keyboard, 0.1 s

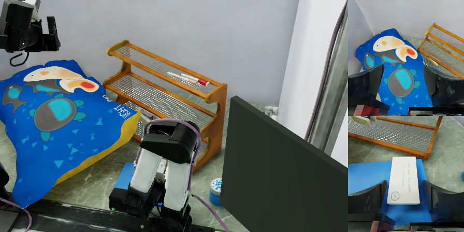R -39 992 910, 32 16 93, 95 -2 -32, 83. L -410 574 1117, 10 30 95, 99 -5 -9, 87. Camera 1030, 0 61 79, 100 0 0

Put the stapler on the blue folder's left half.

R> d1 r6 s1 k1 l1
